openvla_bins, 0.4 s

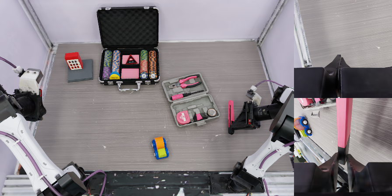R 366 116 969, -71 21 67, 69 40 61, 13. L -353 38 789, 12 -20 97, 99 13 -9, 0. Camera 971, -2 -49 -87

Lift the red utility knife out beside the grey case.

128 138 144 128 127 131 0 128 128 128 128 128 128 0
